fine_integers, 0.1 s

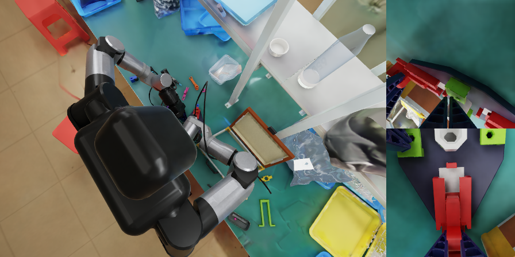R 207 40 35, 10 9 -99, 68 -74 0, 14. L 243 134 34, 0 -73 -69, 65 52 -56, 5. Camera 118 -109 1044, 13 19 -97, 81 -58 0
20658,4009,3455,-28798,-11246,-1903,1395,24338,13351,3379,9189,24933,-10784,479

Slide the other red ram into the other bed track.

21041,4369,3455,-28774,-11211,-1977,906,24082,13657,2794,9172,25058,-10657,652
